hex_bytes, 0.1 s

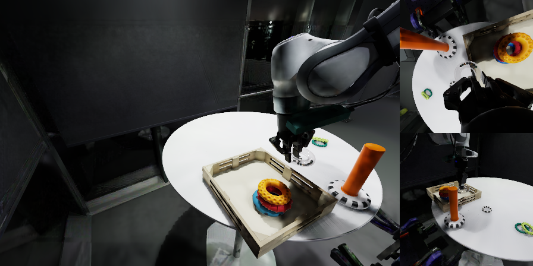R 289 328 420, 21 97 -6, -97 20 -16, 23. Camera 445, -2 48 88, 100 4 0

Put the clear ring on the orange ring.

8568857DA80F8247F3FFB
